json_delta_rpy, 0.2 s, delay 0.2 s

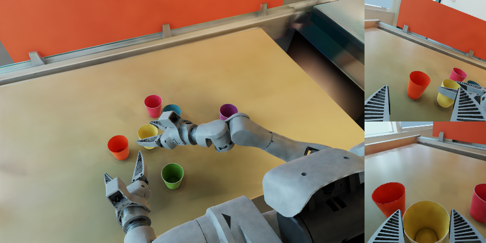R 509 158 91, 62 58 -53, 69 -73 0, 88. L 357 263 169, 93 1 -37, 13 -94 31, 119. Camera -57 209 903, 56 -20 -80, -34 -94 0

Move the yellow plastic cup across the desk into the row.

{"right": {"position": {"x": -0.3, "y": -0.5, "z": -0.3}, "grip": 0.40}}
